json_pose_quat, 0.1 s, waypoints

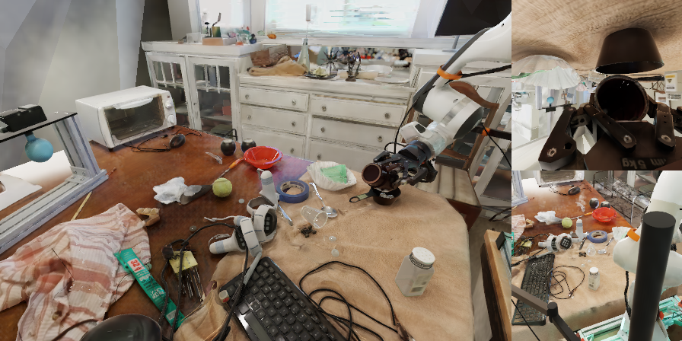R 404 -210 80, 46 80 -39, -87 49 -1, 75. Camera 380 533 506, 46 -72 -52, -85 -53 -1
{"arm": {"position": [0.404, -0.210, 0.080], "rotation": [0.478, -0.421, 0.720, 0.274], "gripper": 0.075}}

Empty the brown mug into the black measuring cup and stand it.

{"arm": {"position": [0.399, -0.209, 0.079], "rotation": [0.475, -0.421, 0.721, 0.279], "gripper": 0.035}}
